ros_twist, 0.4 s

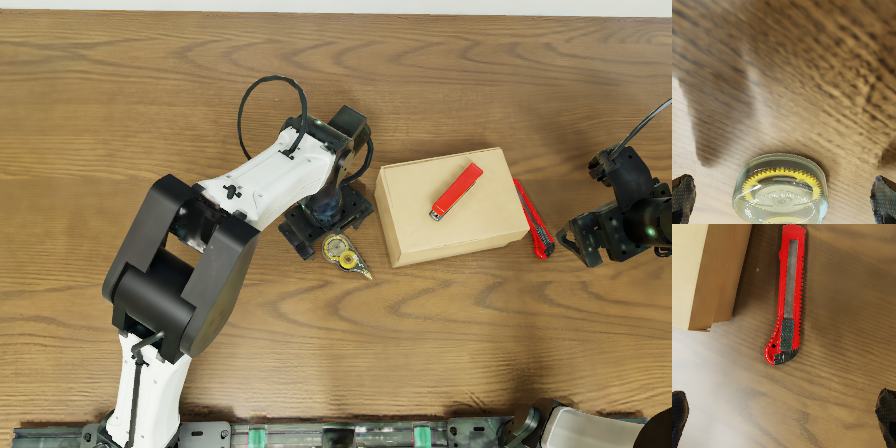R 288 -350 144, 32 17 -93, 43 -90 -1, 90. L 305 7 21, -19 -15 -97, 59 -81 1, 83. Camera 67 30 786, 33 -4 -94, -1 -100 3

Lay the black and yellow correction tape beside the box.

right_twist: {linear: {x: 0.000, y: 0.000, z: 0.000}, angular: {x: 0.00, y: 0.00, z: 0.00}}
right_gripper: {position: 0.091}
left_twist: {linear: {x: 0.002, y: 0.002, z: 0.005}, angular: {x: 0.00, y: -0.02, z: 0.00}}
left_gripper: {position: 0.002}
